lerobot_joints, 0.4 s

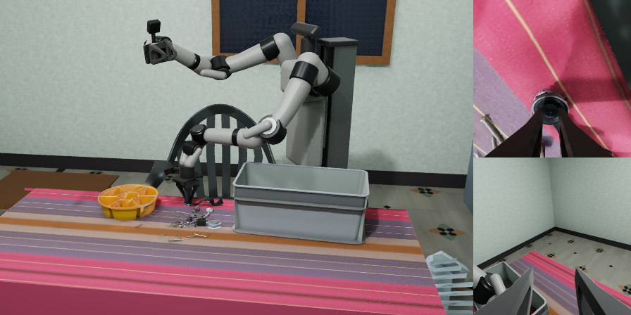R joints -60 16 -14 -75 47 34 -84, 529 43 560, -25 97 3, 96 25 -10, 37. L joints -35 9 -52 -80 -30 77 -66, 485 50 26, 1 0 -100, -88 -48 -1, 14. Camera 922 1757 829, -33 -88 -34, -94 35 0
{"right_j1.pos": -59.8, "right_j2.pos": 15.7, "right_j3.pos": -13.6, "right_j4.pos": -74.8, "right_j5.pos": 46.7, "right_j6.pos": 34.5, "right_j7.pos": -83.9, "right_grip.pos": 41, "left_j1.pos": -35.5, "left_j2.pos": 9.4, "left_j3.pos": -52.1, "left_j4.pos": -79.5, "left_j5.pos": -30.1, "left_j6.pos": 76.6, "left_j7.pos": -65.9, "left_grip.pos": 16}

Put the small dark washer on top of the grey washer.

{"right_j1.pos": -59.8, "right_j2.pos": 15.7, "right_j3.pos": -13.6, "right_j4.pos": -74.8, "right_j5.pos": 46.7, "right_j6.pos": 34.5, "right_j7.pos": -83.9, "right_grip.pos": 42, "left_j1.pos": -36.8, "left_j2.pos": 10.2, "left_j3.pos": -52.8, "left_j4.pos": -80.9, "left_j5.pos": -29.7, "left_j6.pos": 78.0, "left_j7.pos": -67.2, "left_grip.pos": 28}
